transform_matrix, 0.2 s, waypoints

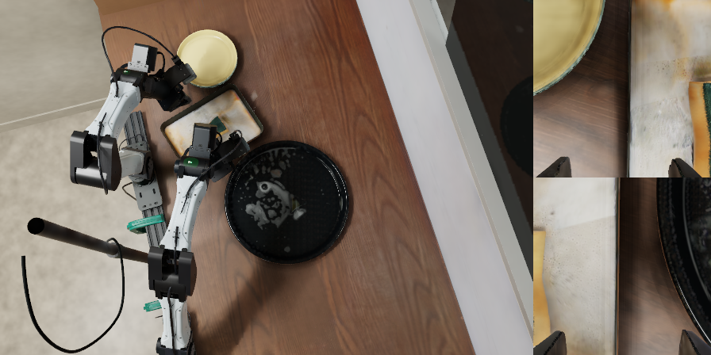R 240 226 100, 33 27 -91, 30 -94 -17, 47. L 173 429 109, 53 3 -85, 31 -94 16, 45. Camera 266 -142 1458, 5 20 -98, 97 -26 0
right matrix: 0.895 0.304 0.326 0.240 0.220 -0.937 0.271 0.226 0.388 -0.171 -0.906 0.100; gripper: 0.047
left matrix: 0.788 0.307 0.534 0.173 0.343 -0.939 0.033 0.429 0.511 0.157 -0.845 0.109; gripper: 0.045

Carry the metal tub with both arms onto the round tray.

right matrix: 0.905 0.289 0.313 0.236 0.205 -0.939 0.275 0.233 0.373 -0.185 -0.909 0.099; gripper: 0.046
left matrix: 0.796 0.300 0.526 0.174 0.353 -0.936 0.000 0.422 0.492 0.186 -0.850 0.101; gripper: 0.046
